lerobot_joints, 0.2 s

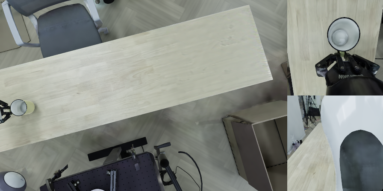R joints 30 64 3 -65 -15 120 -47, 635 347 72, -2 -22 -98, -100 5 1, 16. Camera 441 -403 1097, 4 -2 -100, -30 -95 0
{"j1.pos": 29.9, "j2.pos": 63.8, "j3.pos": 2.6, "j4.pos": -64.6, "j5.pos": -14.6, "j6.pos": 120.2, "j7.pos": -47.3, "grip.pos": 19}

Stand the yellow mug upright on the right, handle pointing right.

{"j1.pos": 25.6, "j2.pos": 55.6, "j3.pos": -0.4, "j4.pos": -77.8, "j5.pos": -10.6, "j6.pos": 123.9, "j7.pos": -36.2, "grip.pos": 0}
